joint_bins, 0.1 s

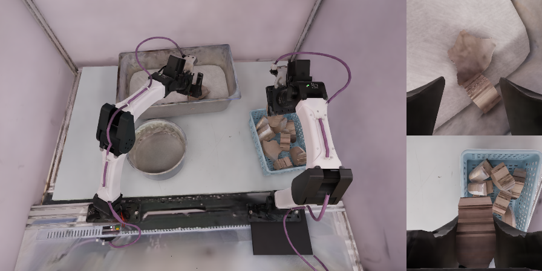R joints -1 83 86 -63 -6 -10, 320 -297 237, 50 10 -86, 18 -98 -1, 36. L joints -28 128 109 -25 7 -7, 506 13 125, 58 -44 -68, -45 -87 18, 84. Camera -158 -29 966, 46 -1 -89, -1 -100 1

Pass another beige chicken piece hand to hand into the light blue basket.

127 124 125 130 131 125 78 128 128 128 128 128 128 255
